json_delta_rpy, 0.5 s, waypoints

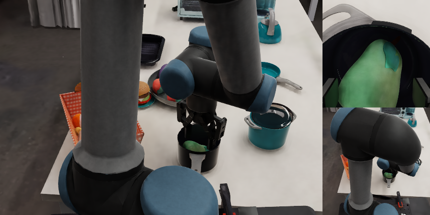R 400 11 78, 0 0 -100, -48 -88 0, 63. Camera -405 -55 737, 80 17 -57, 20 -98 0

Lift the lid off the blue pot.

{"arm": {"position": {"x": 10.5, "y": -13.7, "z": 48.8}, "rotation": {"roll": -0.1, "pitch": -0.2, "yaw": -5.4}, "grip": 0.55}}
